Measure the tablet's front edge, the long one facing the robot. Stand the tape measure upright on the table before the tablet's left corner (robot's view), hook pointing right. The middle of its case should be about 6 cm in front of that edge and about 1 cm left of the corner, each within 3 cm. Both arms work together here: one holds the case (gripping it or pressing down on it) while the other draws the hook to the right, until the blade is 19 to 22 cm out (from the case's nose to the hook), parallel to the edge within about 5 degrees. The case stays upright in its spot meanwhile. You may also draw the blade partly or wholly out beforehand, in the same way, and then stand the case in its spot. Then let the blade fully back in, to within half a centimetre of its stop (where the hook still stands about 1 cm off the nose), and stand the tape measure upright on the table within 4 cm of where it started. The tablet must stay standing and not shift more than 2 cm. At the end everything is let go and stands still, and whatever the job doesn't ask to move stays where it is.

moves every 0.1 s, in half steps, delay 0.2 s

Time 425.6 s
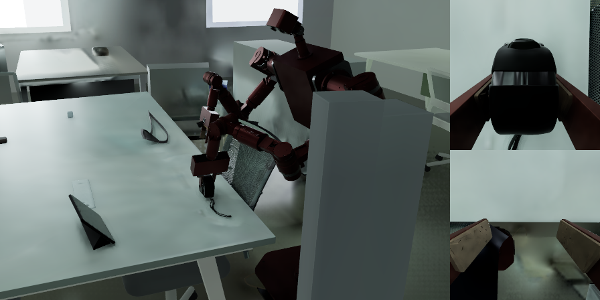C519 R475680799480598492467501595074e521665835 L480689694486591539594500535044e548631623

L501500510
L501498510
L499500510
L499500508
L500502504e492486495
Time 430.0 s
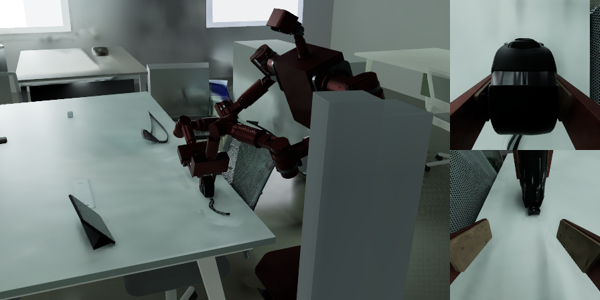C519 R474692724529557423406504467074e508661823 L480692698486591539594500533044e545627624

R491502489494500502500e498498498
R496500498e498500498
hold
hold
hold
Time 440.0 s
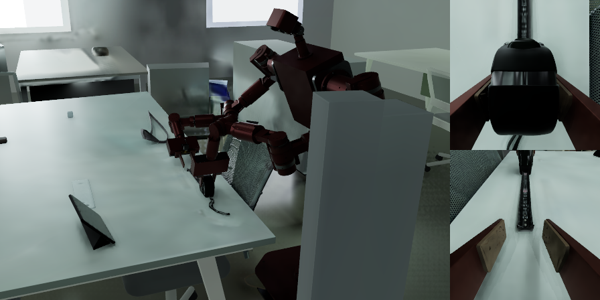C519 R458696761528553420406499466040e507659829 L480692698486591540594500534044e543621622

R498474506 L500484500
R498476504 L500482500
R498476504 L498480500
R500474506 L498478500
R500476506e499500492 L500478500
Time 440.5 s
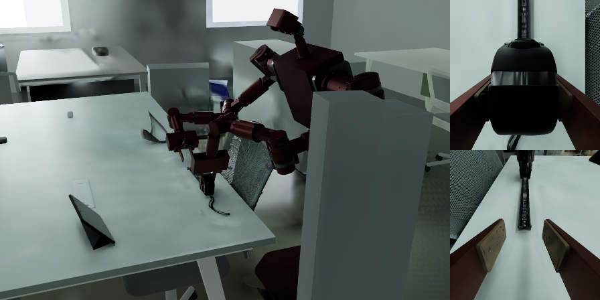C519 R457689762528553420406499466040e506658831 L480689698486591539594500533044e542619621

R498476504e497498490 L500478500e494480494
R498474502 L500478500e492478493
R500484502 L498486500
R500496502 L500496500
hold
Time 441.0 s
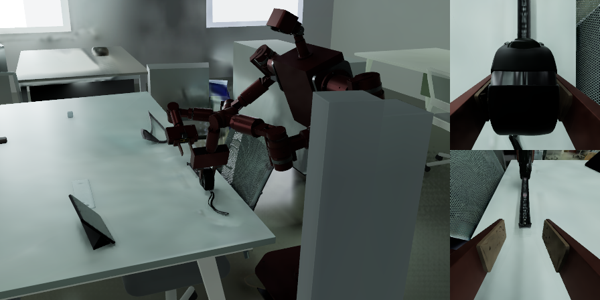C519 R456683764528553420406499466040e505657830 L480683698486591539594500533044e541615620

hold
hold
hold
hold
hold
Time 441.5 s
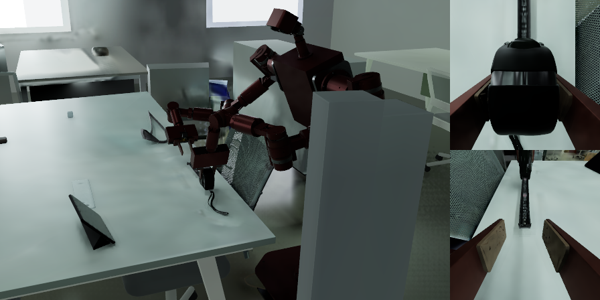C519 R456683764528553420406499466040e505657830 L480683698486591539594500533044e541615619

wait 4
L477500484500498506490e502502494
L425504436502494520490e512512471
L368506367501488540490e527526442
L338508293492482554490e540534421
L344506237481480559490e551538414
L377502205470482556490e559536414
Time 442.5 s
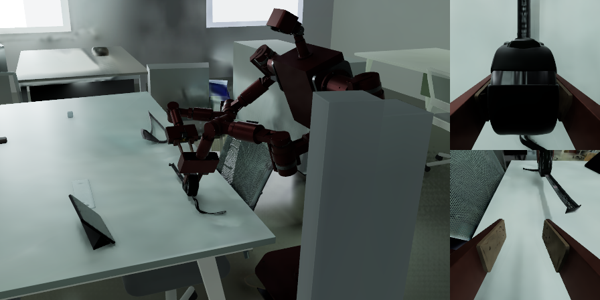C519 R456683764528553420406499466040e505657830 L460684678465586538590520538044e545619611

L420500215464486547490e560530423
L460498264467490536490e551522440
L486498350476494520490e535512463
L496498446491498507490e511504489
L499500492
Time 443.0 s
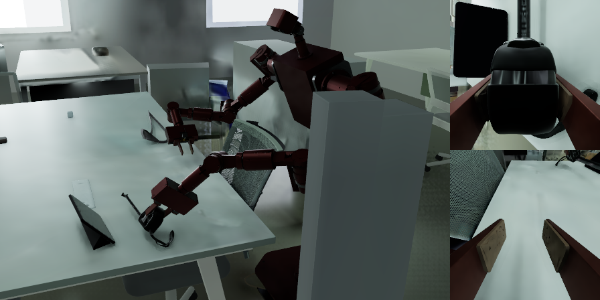C519 R456683764528553420406499466040e505657830 L436684611428569511568564536044e558626592

hold
hold
hold
hold
L494508504
L488520505500500498490
